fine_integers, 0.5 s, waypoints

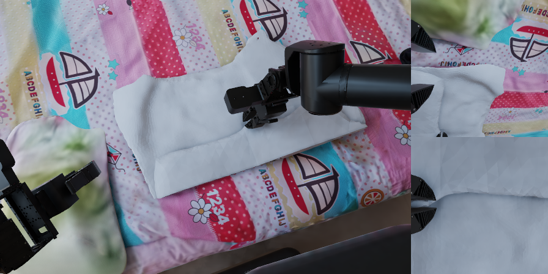R 435 -169 30, 2 25 -97, 100 -1 1, 10. L 384 229 221, 46 -37 -81, 1 -91 42, 45. Camera 160 54 929, 29 -10 -95, -34 -94 0
43468,-16882,2962,-21025,-20805,-2839,967,38409,22948,22092,26486,1523,6354,4461

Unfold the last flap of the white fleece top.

43589,-18563,8916,-21091,-20908,-3001,0,38406,22935,22088,26476,1543,6361,4590
